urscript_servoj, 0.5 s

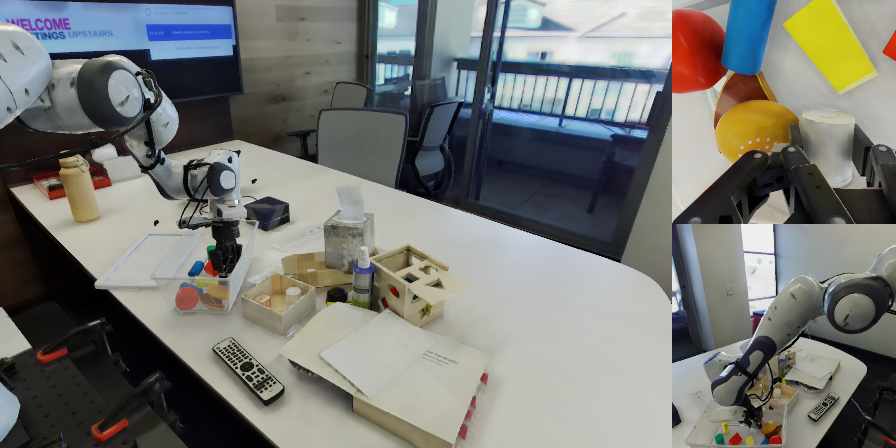R joints 28 70 -5 -70 -1 120 89, 579 238 29, -28 -22 -94, 85 39 -34, 38. Camera 41 -599 649, 69 58 -43, 64 -77 -1
servoj([0.4849, 1.2285, -0.0877, -1.2286, -0.0117, 2.1020, 1.5537])
rq_move(144)

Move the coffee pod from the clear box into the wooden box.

servoj([0.4991, 1.0964, -0.0916, -1.3587, -0.0146, 2.0958, 1.5570])
rq_move(255)
